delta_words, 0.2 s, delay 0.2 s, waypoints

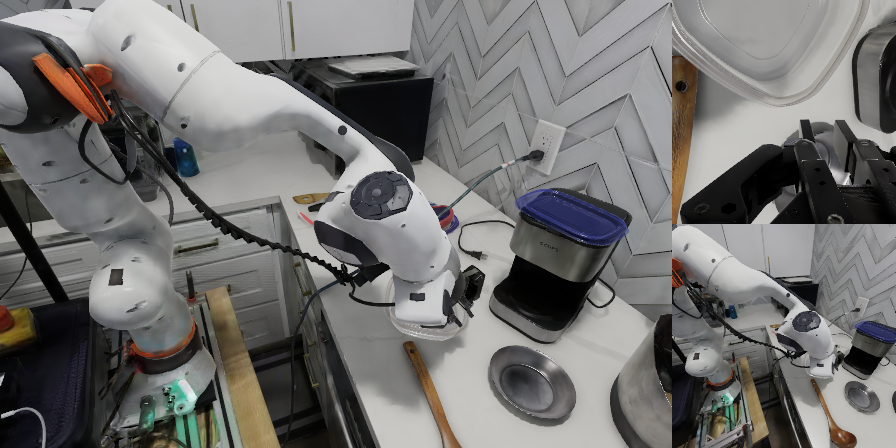R 213 478 403, 50 84 21, 77 -54 34, 21. Camera 582, -1 57 82, 100 2 0

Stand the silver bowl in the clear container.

R right 14 down 18 near 41 tipaway 1 cw 2 tipright 3 close 1
